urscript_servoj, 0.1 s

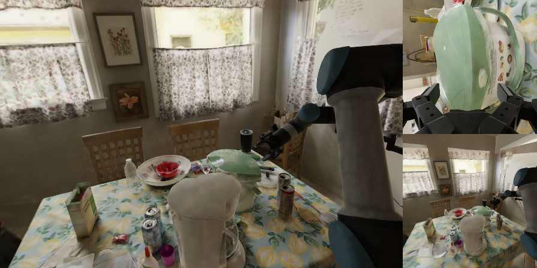R joints -239 -54 87 -86 -39 -44, 571 -313 235, 47 73 -50, -27 -42 -87, 85. Camera 156 522 693, 64 -68 -36, -74 -67 -6
servoj([-4.1678, -0.9471, 1.5234, -1.4987, -0.6797, -0.7682])
rq_move(0)

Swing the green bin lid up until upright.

servoj([-4.1626, -0.9439, 1.5256, -1.5081, -0.6778, -0.7663])
